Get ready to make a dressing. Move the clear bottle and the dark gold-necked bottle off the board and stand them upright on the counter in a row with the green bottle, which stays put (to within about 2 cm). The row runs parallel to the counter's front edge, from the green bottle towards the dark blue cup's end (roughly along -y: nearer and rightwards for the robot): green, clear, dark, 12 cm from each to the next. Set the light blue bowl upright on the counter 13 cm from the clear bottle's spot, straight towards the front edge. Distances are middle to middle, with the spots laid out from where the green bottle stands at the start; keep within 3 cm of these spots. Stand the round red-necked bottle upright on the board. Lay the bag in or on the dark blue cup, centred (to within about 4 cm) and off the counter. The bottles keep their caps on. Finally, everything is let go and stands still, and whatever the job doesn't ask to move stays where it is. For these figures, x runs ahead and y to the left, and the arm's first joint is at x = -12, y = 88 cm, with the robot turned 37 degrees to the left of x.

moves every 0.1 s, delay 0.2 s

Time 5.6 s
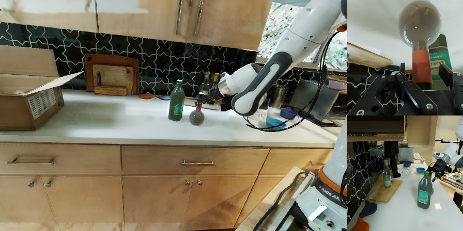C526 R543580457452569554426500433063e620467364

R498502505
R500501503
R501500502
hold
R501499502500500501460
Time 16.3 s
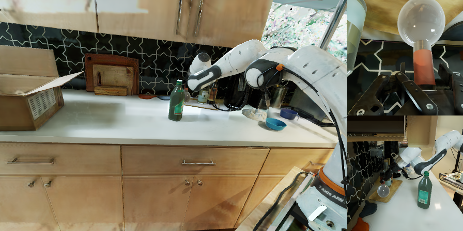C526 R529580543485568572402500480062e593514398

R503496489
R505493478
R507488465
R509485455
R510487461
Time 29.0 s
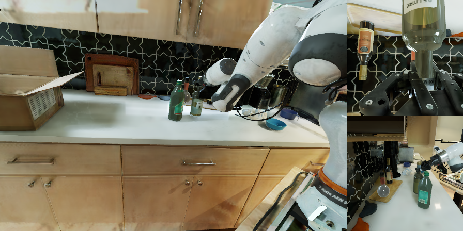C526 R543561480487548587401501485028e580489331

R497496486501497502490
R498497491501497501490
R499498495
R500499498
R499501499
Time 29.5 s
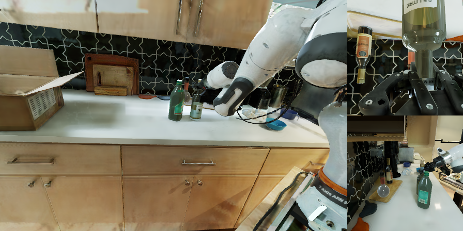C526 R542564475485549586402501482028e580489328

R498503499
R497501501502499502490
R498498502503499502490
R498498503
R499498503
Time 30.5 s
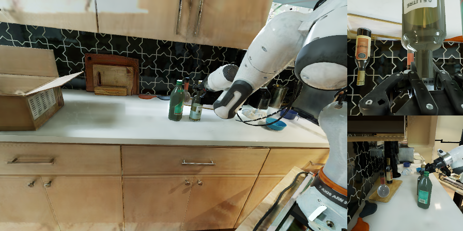C526 R542566474484548586402500482028e579490328

R499498502
R499498501
R498498500
R498498500
R498498500
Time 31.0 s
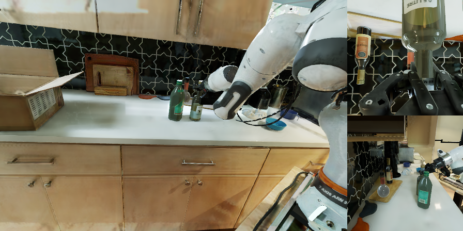C526 R543566475483547587402500481028e579491329

R498499500
R498499500
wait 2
R500500500499500500525
R500500500499500500525
R501500500499500500525
R502504499498500499518
R504508497498500499508
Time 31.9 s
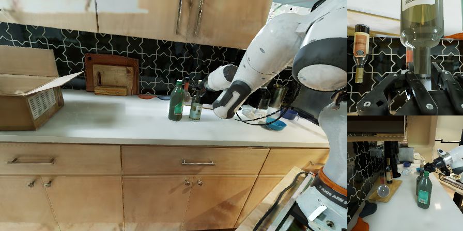C526 R541564475482545587402499481040e579491329

R504510497
R504509496
R503509496
R502507497
R501505498
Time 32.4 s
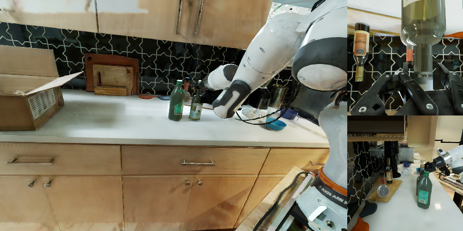C526 R542564475483545587402500481054e579491329

R500503499
hold
R502497489
R504494479
R506490465
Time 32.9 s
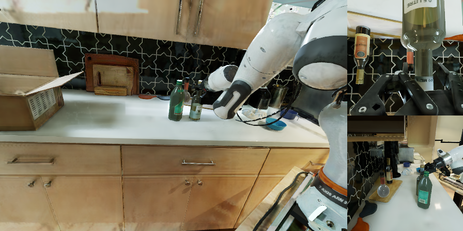C526 R542565474483547587402500481054e579490328

R509485455
R509487461
R523487471500504500500
R536486481500505500500
R538485489501506500500
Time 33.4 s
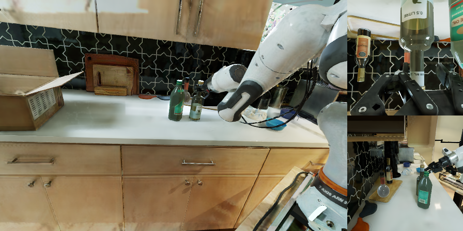C526 R543564464481548586402500479054e584487320

R542486495501506501500
R544487500501506502500
R546486504502506502500
R545484511502506502500
R543483516503505502500
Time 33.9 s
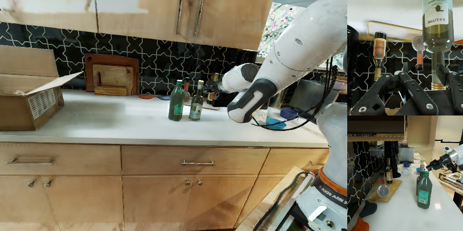C526 R558563461488549586401502485054e588484316

R540483520503505503500
R533484530503505503500
R527484539503506503500
R520484545504505502500
R509485550504504502500
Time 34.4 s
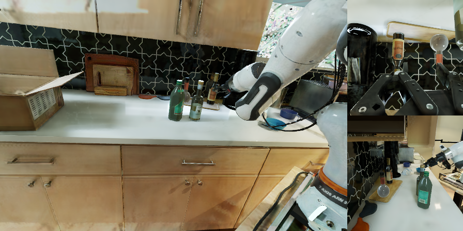C526 R575562468495550586400502493054e590481322

R501486553504504502500
R497487554504504501500
R495489555504504501500
R495491556503505500500
R496494556502505500500
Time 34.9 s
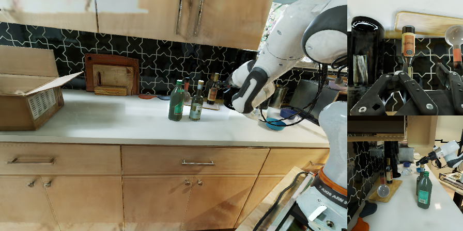C526 R580561484500549587400500500054e587481337

R497495556502506499500
R498496556502506499500
R498498555502506498500
R497501553502506498500
R497503549502506498500
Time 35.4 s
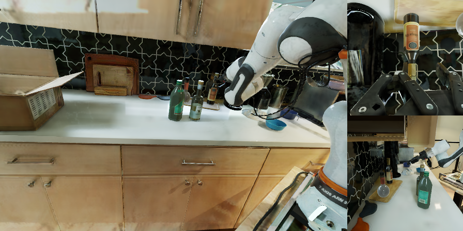C526 R581559502504549587400499505054e585484351

R497505543501505498500
R496506537501505499500
R496507529501504499500
R496508524501504499500
R496509520501504499500
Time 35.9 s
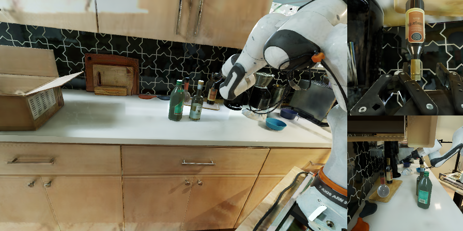C526 R581557517507548587400499509054e584489362

R496510518501504499500
R496511516500504499500
R497511515500504499500
R497511515500503499500
R497511515500503499500
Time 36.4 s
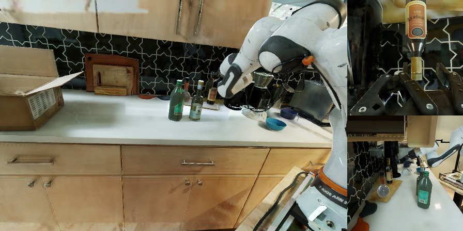C526 R581557523509548587401499511054e584491366

R497511512500503499500
R497512508
R496512505
R496513504
R496513504
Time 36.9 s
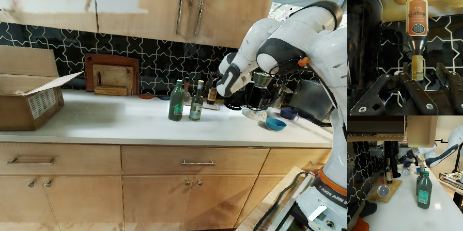C526 R581557526510547587401500512054e584493368

R496512504
R497511504
R498507503
R500504502
hold
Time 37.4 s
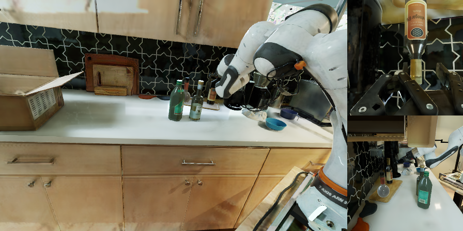C526 R580559526512548587401500513054e582495368

R501498500
R501497500
R501497499
R500498498
R500498498
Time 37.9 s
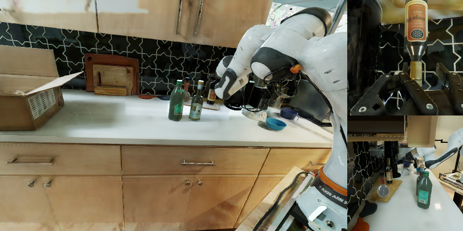C526 R580560527513547587401501514054e581497369

R500498498
R500498498
R500498498
R500499498
R500499498
R501500498
R501501498
R501501498
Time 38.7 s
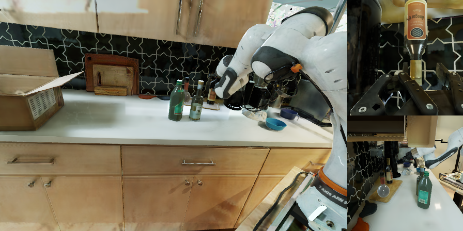C526 R580560527512547587401500514054e581496369

R500501498
R500501498
R502503509
R504505520
R506507535
R506507547
R506506549
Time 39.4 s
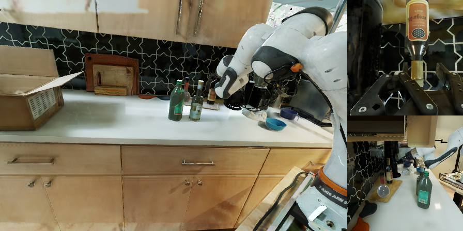C526 R581560529513548587401501514054e582496370

R504506547
R501507539
R498509532
R496511525
R496511521
